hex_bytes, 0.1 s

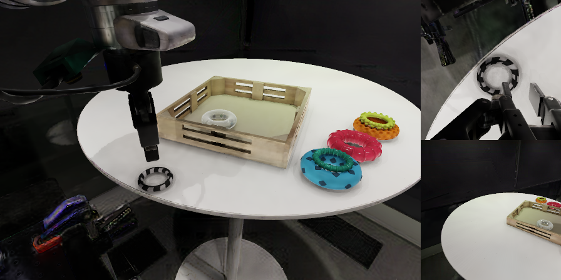R -107 235 359, 1 100 1, -31 -1 95, 26. Camera 288, -1 52 85, 100 2 0

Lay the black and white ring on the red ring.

805803851800800800B41
